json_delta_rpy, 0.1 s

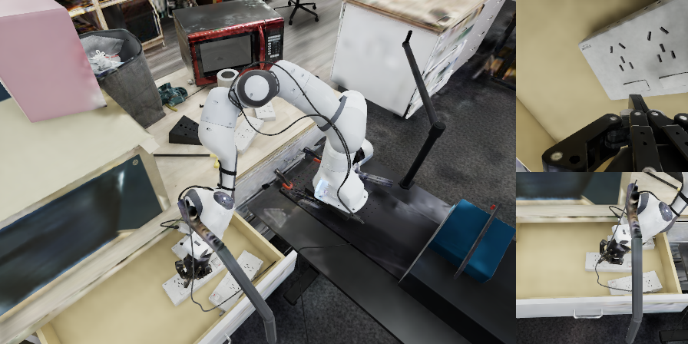R 653 -108 -100, 60 1 -80, -68 53 -50, 0. Camera 760 334 921, -47 -46 -76, -70 71 0

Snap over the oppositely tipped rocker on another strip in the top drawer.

{"arm": {"position": {"x": -19.6, "y": -17.6, "z": -1.7}, "rotation": {"roll": -4.5, "pitch": 3.8, "yaw": 1.3}}}
